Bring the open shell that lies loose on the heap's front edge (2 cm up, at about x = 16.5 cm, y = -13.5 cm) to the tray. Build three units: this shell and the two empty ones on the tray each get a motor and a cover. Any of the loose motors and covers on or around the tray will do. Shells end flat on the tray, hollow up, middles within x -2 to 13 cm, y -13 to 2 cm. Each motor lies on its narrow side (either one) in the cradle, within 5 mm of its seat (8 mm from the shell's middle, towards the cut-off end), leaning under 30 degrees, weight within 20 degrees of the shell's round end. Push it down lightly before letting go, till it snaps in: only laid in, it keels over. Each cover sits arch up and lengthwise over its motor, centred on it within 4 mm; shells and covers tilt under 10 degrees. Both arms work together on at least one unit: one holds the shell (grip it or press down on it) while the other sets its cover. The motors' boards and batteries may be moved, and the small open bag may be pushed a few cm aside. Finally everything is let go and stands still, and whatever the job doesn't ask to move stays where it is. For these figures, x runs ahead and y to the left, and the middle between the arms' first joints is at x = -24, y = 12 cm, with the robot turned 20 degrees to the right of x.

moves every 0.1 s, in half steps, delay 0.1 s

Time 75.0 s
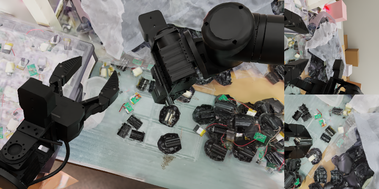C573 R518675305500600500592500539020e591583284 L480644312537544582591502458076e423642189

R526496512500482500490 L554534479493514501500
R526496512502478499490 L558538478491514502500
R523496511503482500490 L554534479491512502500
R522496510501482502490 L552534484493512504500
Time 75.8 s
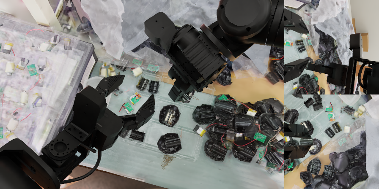C573 R527675307501600500576500564020e594580283 L501658306549553569581501441076e421643198

R514494509501482502490 L542532490494510502500
R511494509501482502490 L543532491494508502500
R517496507500474500490 L552542492491510505500
R510496505500484500490 L536528495494508502500
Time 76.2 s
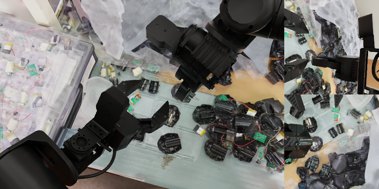C573 R531674308500600500564500577020e594579283 L511665304552558562576501435076e423644204

R507496505501484502490 L528526499494506502500
R510496505500478500490 L531532499494506502500
R508494503500484500490 L530526498494506502500
R500496503501494502490 L523522499494504502500
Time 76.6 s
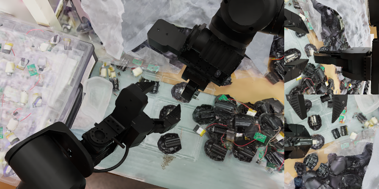C573 R532674309500600500556500583020e594579283 L517670305554560559573501432076e425645209

L521520503
Re498480501 L517520501496502501500
Re497474503 L513518499
R504496505 L506510500498502501500
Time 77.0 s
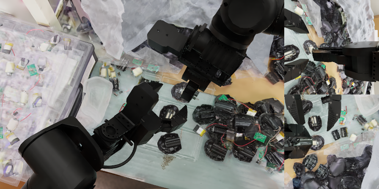C573 R533674309500600500555500584020e594578283 L521673306555562556571501430076e428646213

L506510498
L504512502497500503500
L506514500
L507512502
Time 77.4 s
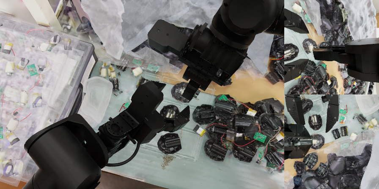C573 R532674309500600500554500584020e594577283 L523675306555564555570501429076e429646215

Re494480502 L506512500497500500500
Re494480502 L502508499
R503498503 L499504498
L499504496
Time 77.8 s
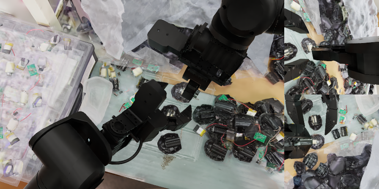C573 R532673309500600500554500584020e594575284 L524676306555564554570501429076e430646216

L497504497
L497504497
L496504501
hold
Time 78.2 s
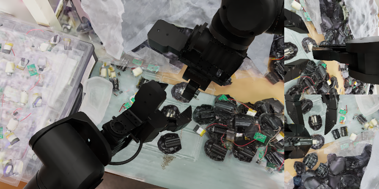C573 R532674309500600500554500584020e594574284 L524676306555564554570500429076e429646216

hold
hold
hold
L509514511500496500500
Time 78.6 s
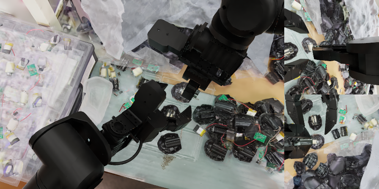C573 R532674309500600500554500584020e594574284 L524676306555564554570500429076e430646216

L516524521500494500500
L516520512
L512516511
L515514511
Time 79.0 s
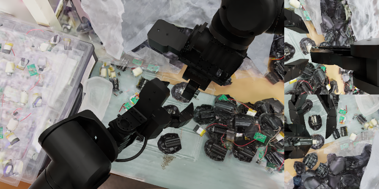C573 R532674309500600500554500584020e594574284 L526680310553564556572500431076e432647217

L516514510
L512510508
L509510508
L511508506
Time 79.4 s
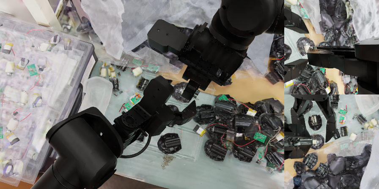C573 R532674309500600500554500584020e594574284 L528683312553564555572500431076e434647219

L511508506
L510506505
L507504502
L507502502
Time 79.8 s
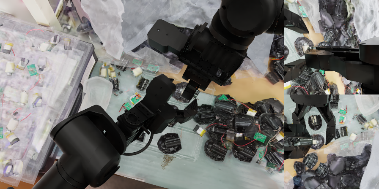C573 R532674309500600500554500584020e594574284 L529684313553564555572500431076e435648220

L507502502500500500479
L506500500500500500479
L504500499500500500484
L502500499500500500494
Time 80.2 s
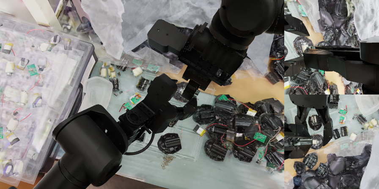C573 R532674309500600500554500584020e594574284 L530684313553564555572500431061e436648220

L502500499500500500495
L502500499500500500495
L502500499500500500495
L502500499500500500505
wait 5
R497502503
R492504507
R492504509
R492506509
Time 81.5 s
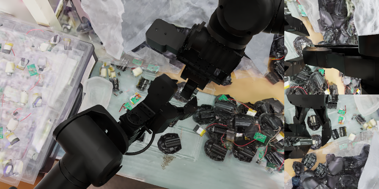C573 R531674310500600500554500584020e592574284 L530684313553564556572500431061e436648220

R495510507
R500514503e490498504
R503512500e493494501
R504510502
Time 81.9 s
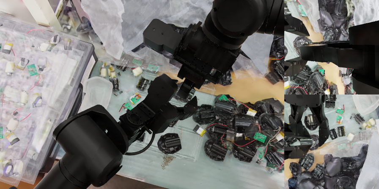C573 R530676311499600500554501584020e591575284 L530684313553564556572500431061e436648220

R501512502
R500512500
R503514500
R501516502
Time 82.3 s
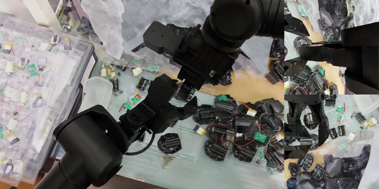C573 R530678311500600500554500584020e590575285 L530684313553564556572500431061e436648220

R503514500
R503512500
R501514502
R501514502
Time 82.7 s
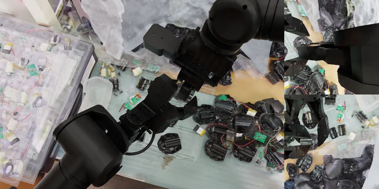C573 R530681311500600500554500584020e590576285 L530684313553564556572500431061e436648220

R502510499
R503508500
R503508500
R502508499
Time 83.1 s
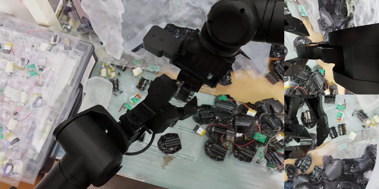C573 R530682311500600500554500584020e590577285 L530684313553564556572500431061e436648220

R500500500
hold
R500498500
R502500499
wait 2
R503500500500500500514
R502498499500500500509
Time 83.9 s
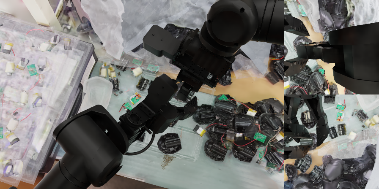C573 R530682311500600500554500584021e590577285 L530684313553564556572500431061e436648220

R502486499500500500507 L500500500500500500514
R503474503 L500500500500500500511
R503452503501500502507 L491490492500500500508
R506436500501500502507 L483480483
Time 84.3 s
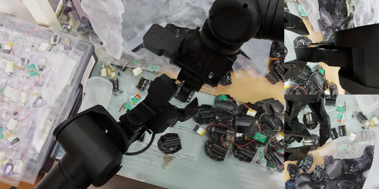C573 R530678310500600499554501584028e591575284 L530684312553564555572500431070e435648219

R516424491503500500512 L466466474
R523420480503500500509 L459454462
R535432464502500499506 L450442477
R544442456 L449434494
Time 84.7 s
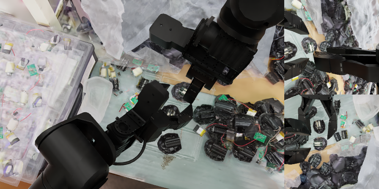C573 R534664306500600500554500584039e597567282 L524677306553565555572500431071e431647216

R538466464 L458444507
R523482480 L473464508
R515490484 L480476507
R514492488 L481480506
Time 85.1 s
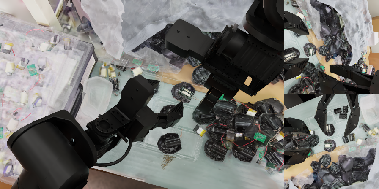C573 R540657299500600500554500584041e604562279 L517668306553564555572500431071e428646215

R511494491 L484482506
R509494492 L487486506e483492515
R506496498 L491490505e483492515
R504496499 L488492511
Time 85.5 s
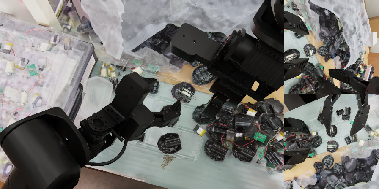C573 R542656296500600500554500584041e607561277 L515664306553564555572500431071e427645217

R505496496 L488492508
R506496495 L487488509
R504498499 L492490507
L495494504
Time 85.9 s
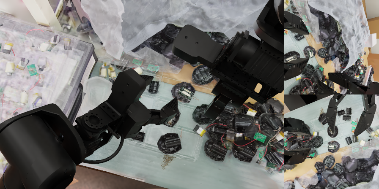C573 R542655295500600500554500584041e608561277 L513663307553564555572500431071e426645218

L497498503e489494509
Le489494509
L494502505
hold
